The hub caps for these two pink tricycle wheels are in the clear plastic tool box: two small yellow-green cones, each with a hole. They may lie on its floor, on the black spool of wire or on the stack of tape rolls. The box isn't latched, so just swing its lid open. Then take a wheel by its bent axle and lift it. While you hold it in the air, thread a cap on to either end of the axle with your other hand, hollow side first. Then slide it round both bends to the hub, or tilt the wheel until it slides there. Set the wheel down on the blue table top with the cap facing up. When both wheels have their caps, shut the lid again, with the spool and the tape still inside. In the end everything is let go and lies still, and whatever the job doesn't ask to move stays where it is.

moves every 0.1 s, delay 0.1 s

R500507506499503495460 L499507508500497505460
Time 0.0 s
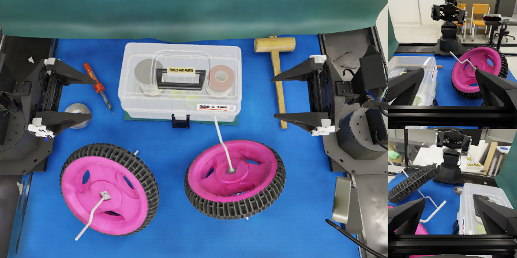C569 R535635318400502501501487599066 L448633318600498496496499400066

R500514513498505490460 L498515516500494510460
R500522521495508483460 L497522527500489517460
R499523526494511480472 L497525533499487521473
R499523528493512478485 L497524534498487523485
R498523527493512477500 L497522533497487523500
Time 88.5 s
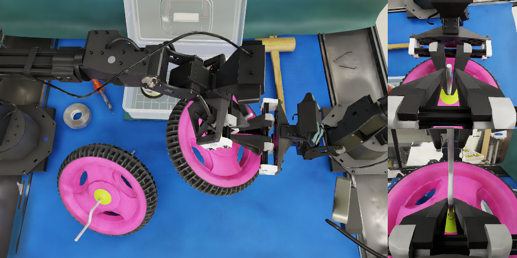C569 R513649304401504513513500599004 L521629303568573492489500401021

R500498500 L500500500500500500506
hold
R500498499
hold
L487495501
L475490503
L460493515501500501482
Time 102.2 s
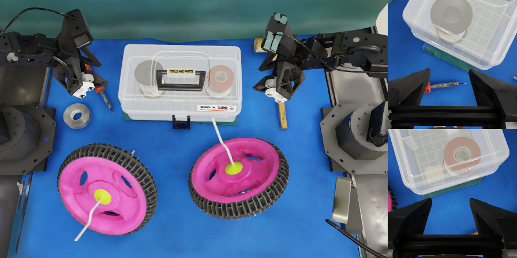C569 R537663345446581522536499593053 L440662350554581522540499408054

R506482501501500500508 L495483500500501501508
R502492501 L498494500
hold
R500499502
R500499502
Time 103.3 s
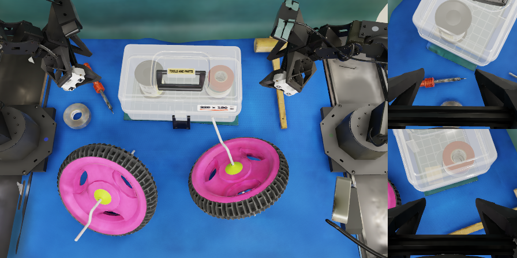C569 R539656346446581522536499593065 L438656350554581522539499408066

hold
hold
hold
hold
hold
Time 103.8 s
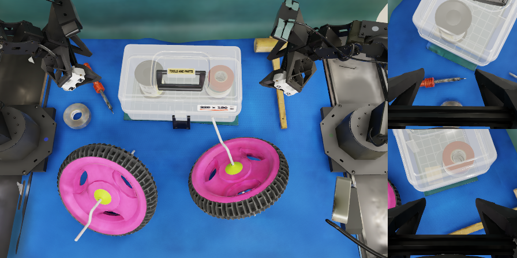C569 R539656346446581522536499593065 L438656350554581522539499408066

hold
hold
hold
hold
hold
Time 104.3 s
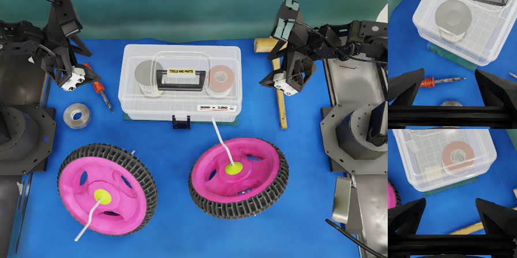C569 R539656346446581522536499593065 L438656350554581522539499408066

done
